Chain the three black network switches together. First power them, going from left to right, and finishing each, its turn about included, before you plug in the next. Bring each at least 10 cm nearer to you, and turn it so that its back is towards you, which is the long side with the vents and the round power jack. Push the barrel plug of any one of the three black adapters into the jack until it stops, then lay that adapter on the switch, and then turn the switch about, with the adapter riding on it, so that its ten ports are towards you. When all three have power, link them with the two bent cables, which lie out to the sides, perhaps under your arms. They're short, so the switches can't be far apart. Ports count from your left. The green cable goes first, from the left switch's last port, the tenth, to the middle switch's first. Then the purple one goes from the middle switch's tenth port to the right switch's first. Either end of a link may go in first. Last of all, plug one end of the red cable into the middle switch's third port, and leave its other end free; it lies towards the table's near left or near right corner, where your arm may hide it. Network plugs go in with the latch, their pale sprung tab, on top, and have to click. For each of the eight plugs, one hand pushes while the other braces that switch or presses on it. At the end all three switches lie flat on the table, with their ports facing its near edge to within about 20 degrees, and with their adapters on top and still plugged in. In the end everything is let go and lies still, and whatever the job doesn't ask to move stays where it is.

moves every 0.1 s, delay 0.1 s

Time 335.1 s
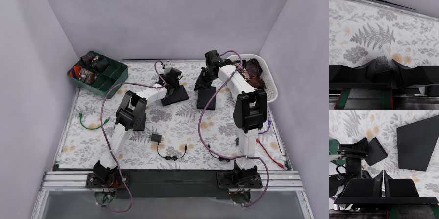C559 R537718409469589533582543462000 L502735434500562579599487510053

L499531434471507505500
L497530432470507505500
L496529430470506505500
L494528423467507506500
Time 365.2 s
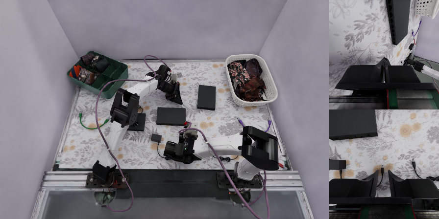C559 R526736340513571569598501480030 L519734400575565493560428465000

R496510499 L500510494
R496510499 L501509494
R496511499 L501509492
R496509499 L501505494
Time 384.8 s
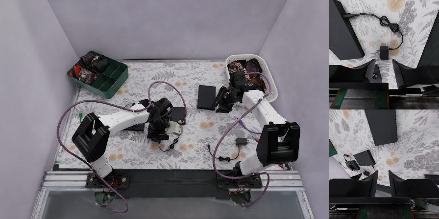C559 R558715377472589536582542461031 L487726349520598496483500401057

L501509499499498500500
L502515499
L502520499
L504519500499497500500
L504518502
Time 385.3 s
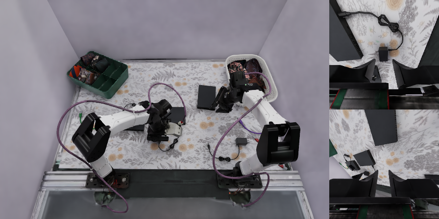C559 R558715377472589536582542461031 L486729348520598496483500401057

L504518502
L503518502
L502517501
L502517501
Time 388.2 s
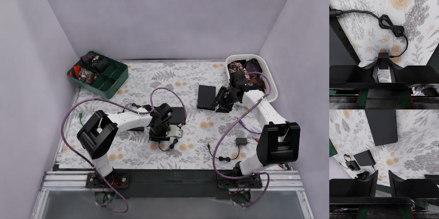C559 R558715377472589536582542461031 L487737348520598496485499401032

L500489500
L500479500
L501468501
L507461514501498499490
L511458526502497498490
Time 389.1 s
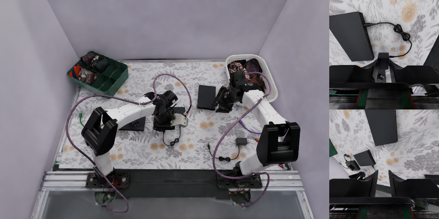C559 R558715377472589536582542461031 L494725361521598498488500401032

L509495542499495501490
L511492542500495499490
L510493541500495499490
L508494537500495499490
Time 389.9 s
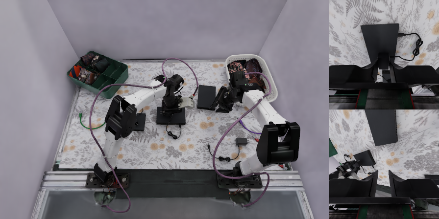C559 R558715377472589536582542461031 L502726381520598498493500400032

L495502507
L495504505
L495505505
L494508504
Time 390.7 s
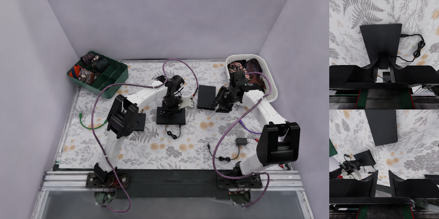C559 R558715377472589536582542461031 L502730381519598497494498400032

L496502507
L496501506
L496501506
L496501505
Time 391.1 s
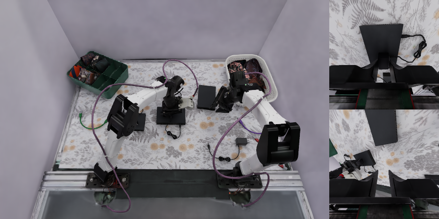C559 R558715377472589536582542461031 L502731381519598497494498400032

L497500505
L498500503
hold
hold
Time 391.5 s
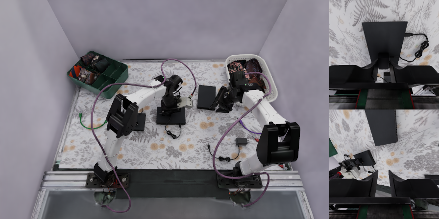C559 R558715377472589536582542461031 L500731383520598498496499400032

L502499499
L501500499
L501500499
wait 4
L500500500500500500522
L500500500500500500522
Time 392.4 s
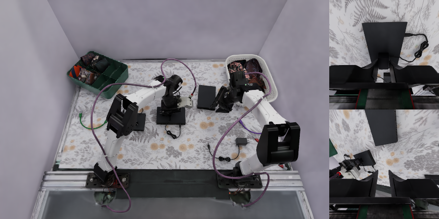C559 R558715377472589536582542461031 L501731383520598498495499400032

L500478500500500500521
L500456500
L500457501
L499469499
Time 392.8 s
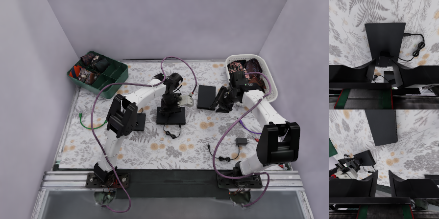C559 R558715377472589536582542461031 L502722385522598500495501400053

L494490493497500503500
L492497492497500503500
L495496495
L497496498
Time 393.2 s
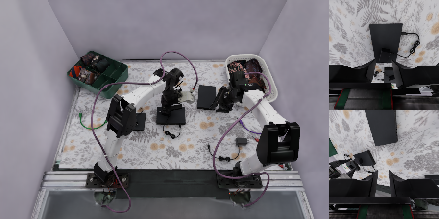C559 R558715377472589536582542461031 L501721384521598498495499400053

L498496498
L498496499
L499496500
L500496501
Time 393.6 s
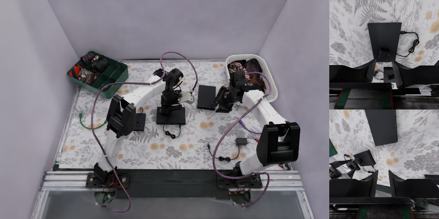C559 R558715377472589536582542461031 L501721383520598497495498400053

L500496502
L500496502
L500496502
L500496502
L500496502
L500496501
L500496501
L500497501
L500497501
L500497501
L500497501
L500498501
hold
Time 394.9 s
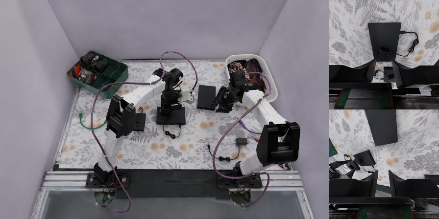C559 R558715377472589536582542461031 L501720383521598498495499400053

hold
hold
R488504497501498500468 L499502505498498497460
R477507494503496499468 L498502510496496494460
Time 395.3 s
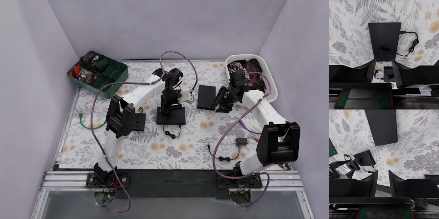C559 R558715377472589536582542461022 L501720383521598498495499400043

R464511491505494499479 L497503515495494490460
R459517488505494500500 L497505517493493486486
R460520488505496500500 L500510516491493485492
R461520491506497500500 L504512515490494484500
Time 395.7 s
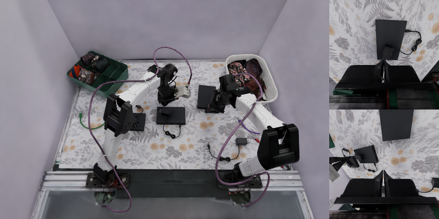C559 R545717374469587538587543473000 L497718389529596498503497400000

R461519493507498499500 L507514515489495483500
R461518494507498499500 L508517515488495483500
R461518494508498499500 L508523515487495483500
R461519494507498499500 L507525514486494483500
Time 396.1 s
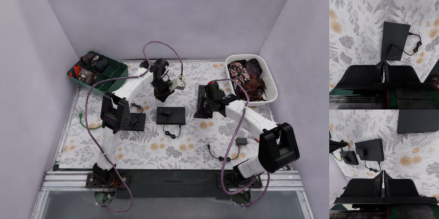C559 R531720370466584542589543484000 L495717394543590495508491401000

R462522494507498499500 L508524513486494483500
R462526495507498498500 L509524513486494482500
R464532495506499497500 L509524512486495482500
R467536495505499496500 L509525511486495482500
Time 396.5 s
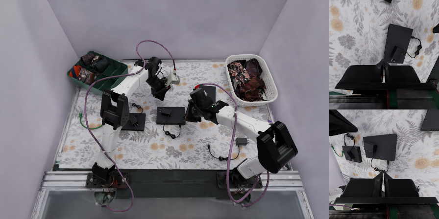C559 R517723367463580546590544496000 L494721399554583491513481403000

R479530498503501497500 L509523507488497486500
R486531502503502497500 L510525504489498488500
R492532503502503498500 L510525502491499490500
R493535502502503497500 L510527501492499490500
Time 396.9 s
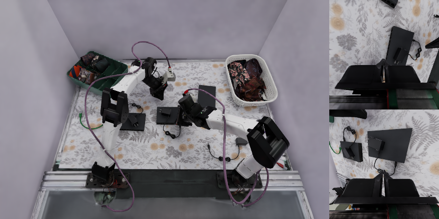C559 R509727367462578549590543501000 L494724402562577488514473405000

R496533499500502497500 L508526500492499492500
R499530500500502498500 L506529498492499494500
R503526502500503498500 L505532495492499495500
R505527502499503498500 L505535493492499496500
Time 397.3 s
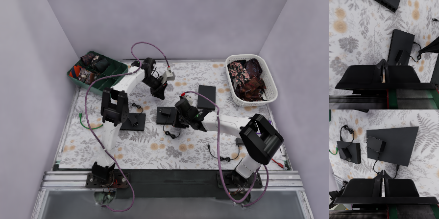C559 R507732367462577550590543503000 L495726403566575488513473405000

R506526500498503497500 L505532493492500497500
R506527499498503497500 L505528495493500497500
R507527499498503497500 L505526496494500497500
R507529499497503497500 L505529494493500497500
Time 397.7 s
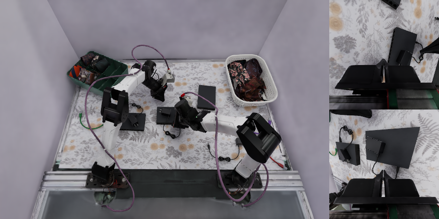C559 R506734368462577551590543502000 L495729403566575488514473405000

R507529498497503497500 L505531493493500497500
R507525498497503497500 L504530492492500497500
R507522497497503498500 L504527492492500497500
R507519498498503498500 L504524493492500497500
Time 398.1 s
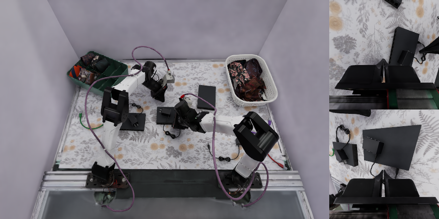C559 R506736368462577551590543502000 L495731403566574488514473405000

R508519497497503498500 L504523492492500497500
R508520497497502497500 L504524492492500497500
R508520497497502497500 L504523492492500497500
R508518497497502497500 L503522492492500498500
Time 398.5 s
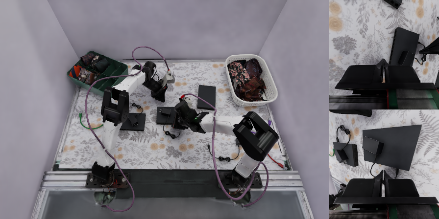C559 R507738367463578551591542502000 L496733403567573487513471405000

R506512498498502498500 L501515494495500499500
R502503501 L501504498
R500498502 L500498500
R499498502 L500498500
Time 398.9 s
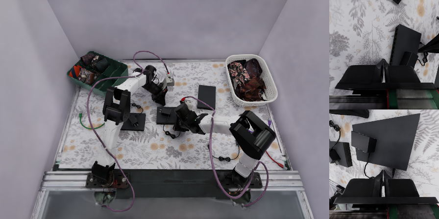C559 R508742366465579550591541500000 L496737401568571483513465407000

L500498499
L500498499
hold
R500499512503502500500 L502494493500500500500
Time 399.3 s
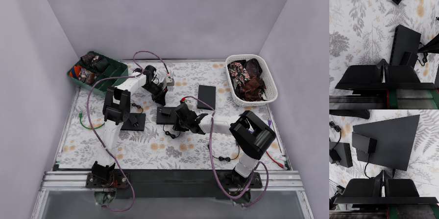C559 R508741367465579550591541500000 L496737401568571483513465407000

R501499523505503499500 L503490486
R499498526505503500500 L500491481499500500500
R499496527505502501500 L498492479498500501500
R503496519502500501500 L494493483501500501500
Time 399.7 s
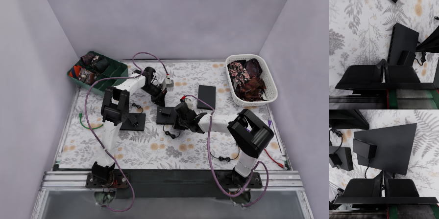C559 R508742371466578553591541498000 L495737398569570483513464408000

R507496514501498500500 L489493485502500502500
R510496513500497500500 L485493482502500502500
R512496512499497500500 L482493481502500503500
R513498512498497499500 L482493477
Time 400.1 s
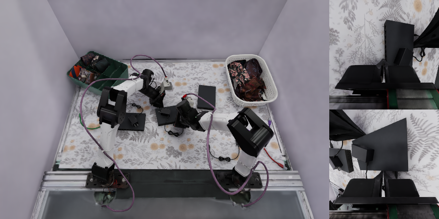C559 R510742373464578551590543498000 L492737395569571486514469406000

R514500512498497498500 L483493475501500502500
R512500512498496498500 L486493476
R510500512497495499500 L488493476503500501500
R508500513497495499500 L493493475503501501500
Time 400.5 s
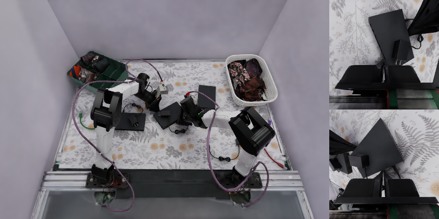C559 R513742376464579549590543497000 L487737388568573488516469406000

R507499513496494499500 L497492474503501501500
R505500514496494500500 L501492474504501500500
R504500513495494500500 L505492475505501500500
R502500513495493500500 L509492476506501500500
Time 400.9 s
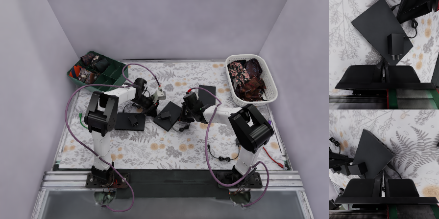C559 R516742380463581547590543497000 L484737380567573490516472405000

R501500513494493500500 L512491478506501500500
R499501514494493500500 L515491481507500499500
R498502513493493500500 L516491484507500499500
R497502507494493500500 L514491491507500499500
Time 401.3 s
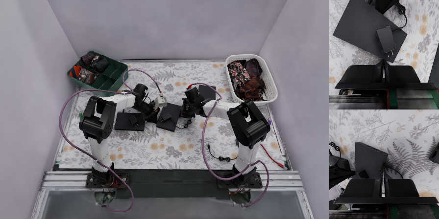C559 R517742386463582543591542497000 L486737371566574491516475405000

R496503504494494500500 L514492496506499499500
R496504501494494500500 L513492499506499499500
R495505502494494500500 L513493499506499498500
R495505503495494500500 L514493497506500499500
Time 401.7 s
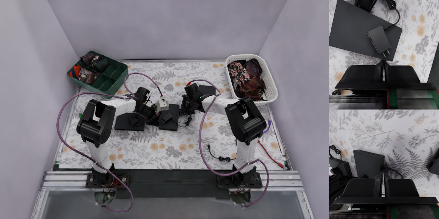C559 R517742390463583541591542497000 L488737368566575493516477404000

R496505499495495500500 L512493499505500499500
R496503496496495501500 L509496501503500499500
R496501494497496501500 L506498502501500500500
R496499494498496501500 L504500502
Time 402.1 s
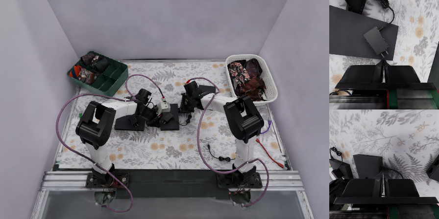C559 R516742391463583541591542498000 L489737367566575494517478404000

R496499494498496501500 L504500502
R496499494498496501500 L504500502
R497499494498497501500 L504500502
R497499494498497501500 L504500502
R497499495498497501500 L504500502
R498499495498497501500 L504500502
R498499495498497501500 L503500502
R498500496 L503500502
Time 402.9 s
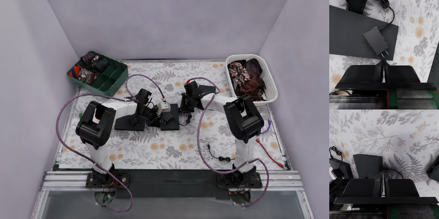C559 R516742391462583540591542499000 L489737367566575495517478404000

R498499497 L503500502
R498499497 L503500502
R498499498 L503500502
R498499499 L503500502
